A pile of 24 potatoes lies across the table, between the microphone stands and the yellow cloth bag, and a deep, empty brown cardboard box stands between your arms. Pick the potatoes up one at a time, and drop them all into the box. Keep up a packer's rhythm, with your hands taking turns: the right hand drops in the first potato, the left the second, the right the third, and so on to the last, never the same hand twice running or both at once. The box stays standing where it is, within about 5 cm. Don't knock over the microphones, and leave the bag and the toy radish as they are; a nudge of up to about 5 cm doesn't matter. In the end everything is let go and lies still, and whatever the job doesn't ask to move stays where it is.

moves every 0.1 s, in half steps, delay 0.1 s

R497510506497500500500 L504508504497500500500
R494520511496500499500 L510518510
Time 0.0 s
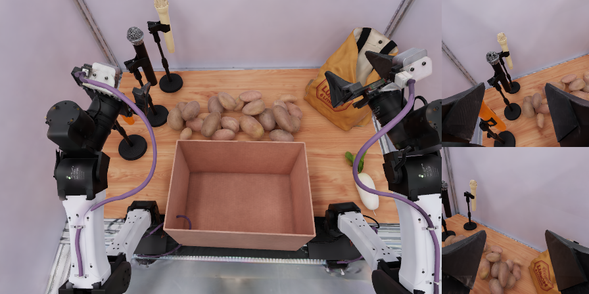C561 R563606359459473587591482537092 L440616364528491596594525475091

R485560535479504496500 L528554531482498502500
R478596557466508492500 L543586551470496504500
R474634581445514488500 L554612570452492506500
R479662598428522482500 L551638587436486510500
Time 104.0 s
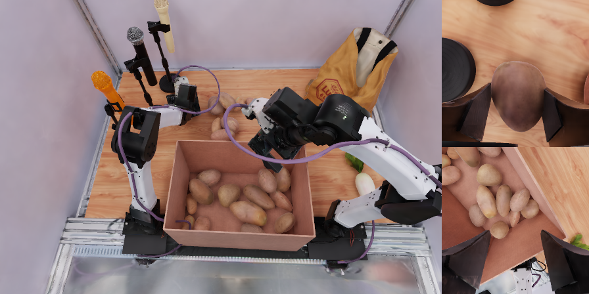C561 R530659337463587534564498576078 L456725420481564574598505521067

R536474603513496504500 L652340423517520494490
R523490607511494506500 L632352409511524497490
R515498613513494507500 L613360400506526500490
R503512619516494510500 L582344395501530501490
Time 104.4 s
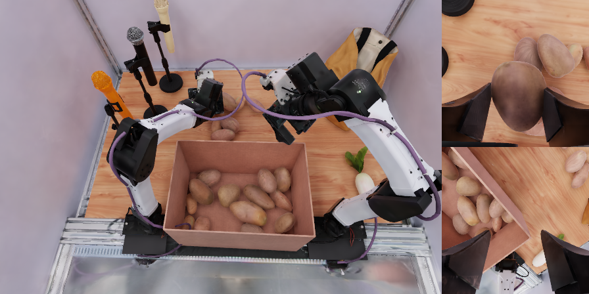C561 R538657352465585538568495573078 L480707409495561579600501506067

R494518623518494513500 L559324392500534503490
R486532625518496513500 L525308387496540504490
R482548623516498513500 L504304380493546507490
R478564622513498513500 L482320364486552514490
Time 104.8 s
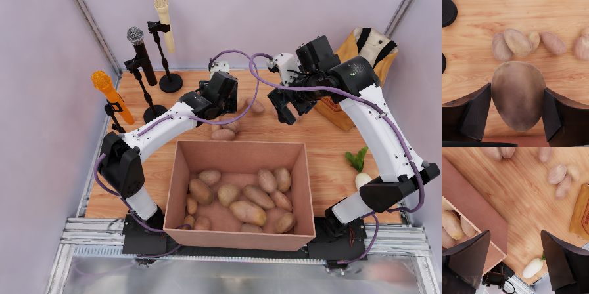C561 R541660369463582543570494571078 L491682396510560579599499488067

R475568622513500513500 L471340350479558521490
R472570619513500513500 L467376323472562526490
R469570619513502513500 L462406302466564528490
R468574618513502513500 L465466277461566531490
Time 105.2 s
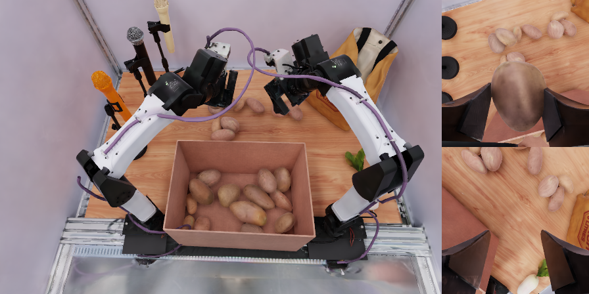C561 R540672385463581545572495569078 L491654378527564572593501464067

R468576615510502513500 L469506264458564531490
R468576612509502511500 L473558268456560533490
R467574613509504511500 L476586282458554531490
R464570610507504510500 L471630333461544531490
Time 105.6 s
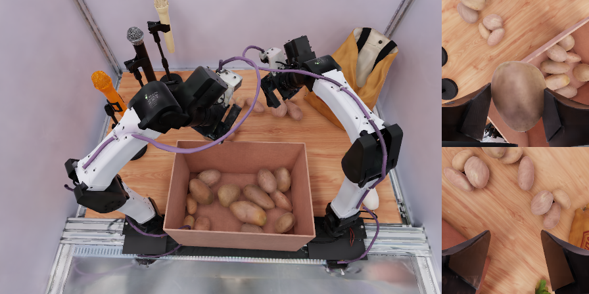C561 R537687402462580546574496567078 L491654341539581545573503432067

R461562611507504510500 L464660374465536533490
R462544601509504511500 L466658438472526528490
R464532588509504511500 L479636482480520517490
R472520560509504511500 L499592501487518504490
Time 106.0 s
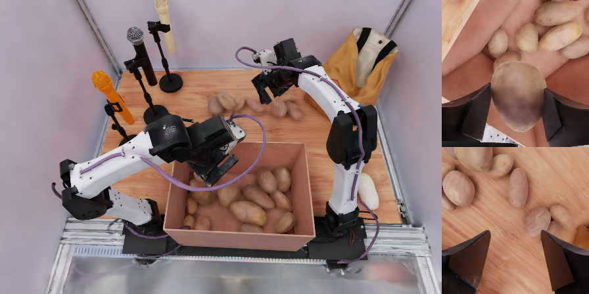C561 R534699414463581545575498566078 L484677327527593525562503422067

R475510543507504510500 L506562508493516499490
R480498526507502510500 L508528503497514494490
R483490520509502508500 L506512497500510494490
R485488516509502508500 L500506494499508496490
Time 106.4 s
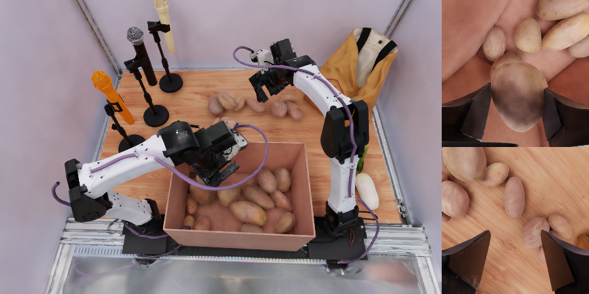C561 R533702419463581546576498565078 L485686328526594520558501419067

R486488514507502507500 L493506493
R486490511506500508500 L490506493
R487492510504500507500 L487506493
R487492510504500507500 L489504494
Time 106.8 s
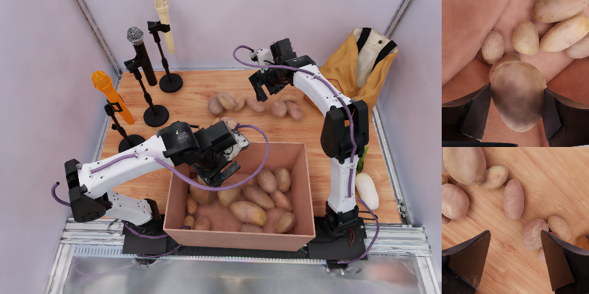C561 R532702420462579547576498565078 L485687328528594520557500418067

R490494507 L493502496
R493496504 L497502497
R496500501 L497504497
hold
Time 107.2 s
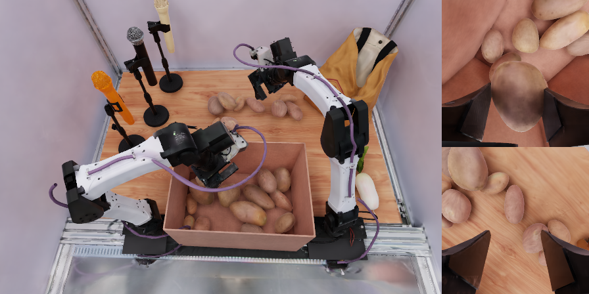C561 R531701421460578549576499564078 L484687327528594519556500417067

hold
hold
hold
hold
R497522503 L500500500501498501525
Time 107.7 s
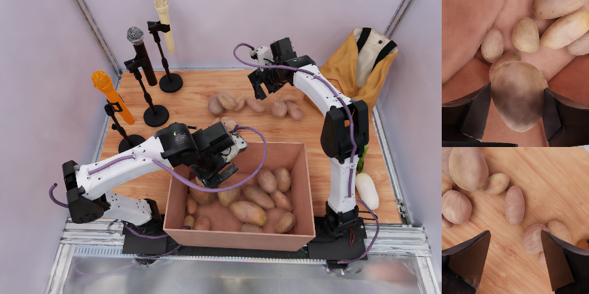C561 R531701421460578549576499565078 L484687327528594519556500417067

R493542507 L500500500501498501525
R485580516497498497500 L500500500501498501524
R480618520494498497500
R479636518493500496500
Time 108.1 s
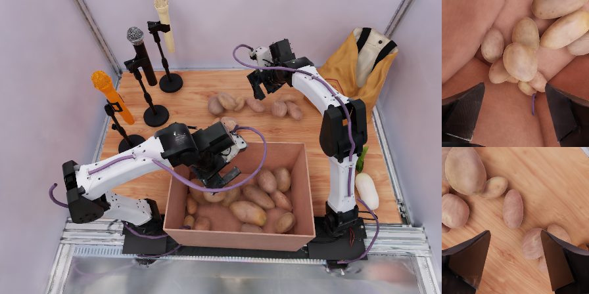C561 R529707424460577549576499565078 L484687327528594519556500417091

R477636517494500497500
R477606514
R480580520
R486554517
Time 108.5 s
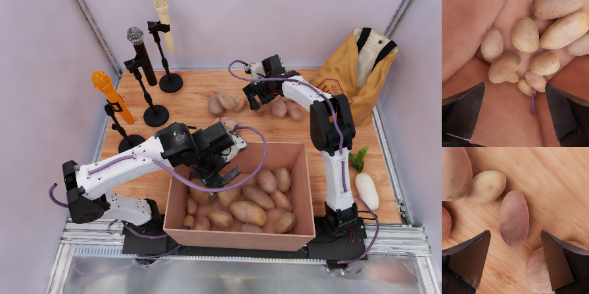C561 R526726426460580545576501565078 L484687327528594519557500418091

R490544513
R496536504
R499532499
R500526494
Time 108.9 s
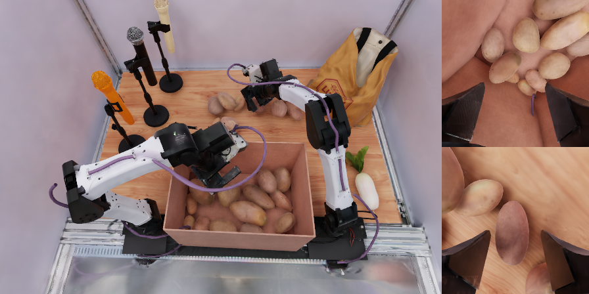C561 R525730429459578548576500565078 L484687327528594520557500418091

R501524490
R503522489
R504522487496502496500
R504522487496502496500
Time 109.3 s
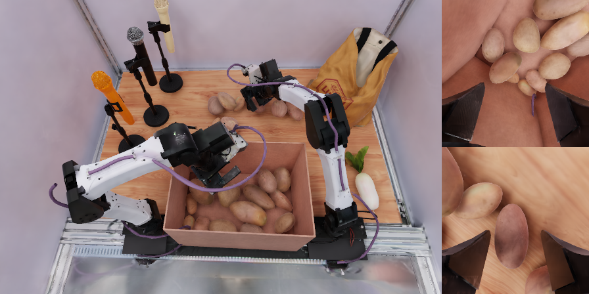C561 R524730430458577548576500565078 L484687327527594520557500418091

R504522487496502496500
R504520487497502494500
R503514492
R503506497
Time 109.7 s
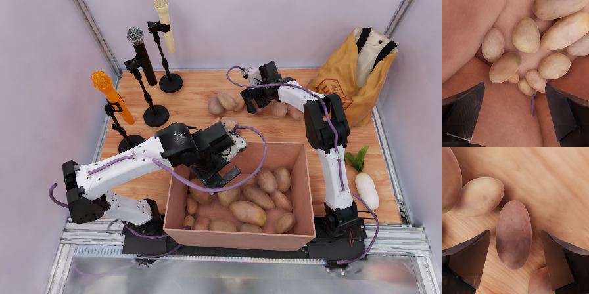C561 R525733427460579547576500565078 L484687327527594520557501418091

hold
R504496504
R503496503
hold
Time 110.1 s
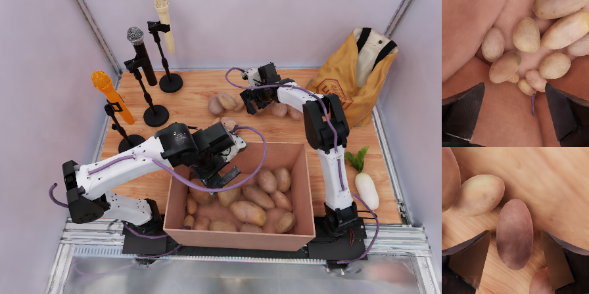C561 R525733428460579547576499565078 L484687327527594519557501418091

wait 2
R501498501499500501460 L501492501499500499478
R501498501500500500460 L501484501500500497478
R500498500500498500460 L501452501500494492484
R499498501500498500460 L500426503499490487500
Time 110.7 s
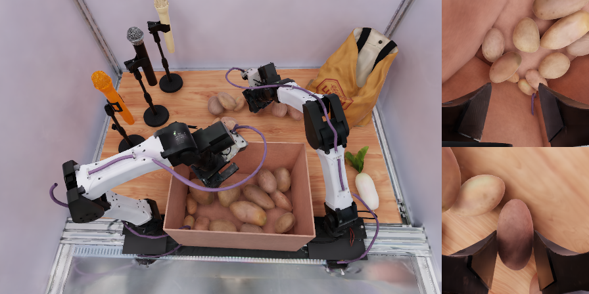C561 R524733428460579547576500565051 L484686327528594520557500418070

R500490500500498500460 L499400513496482482500
R499482499500500500460 L494392520494476480500
R499446487 L482402541490470479500
R498410476 L473414555489470480500
